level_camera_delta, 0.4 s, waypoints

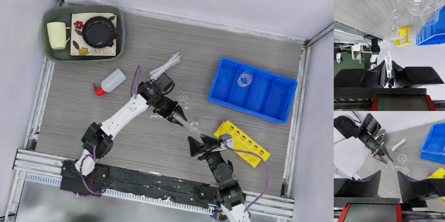R 124 1295 58, -39 23 89, 84 49 24, 53. L 68 1355 125, 56 70 -43, 62 -1 79, 18. Camera 1526, 1 99 12, 100 -1 0

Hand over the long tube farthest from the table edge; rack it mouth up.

R491505524501500501501 L500500500500500500482
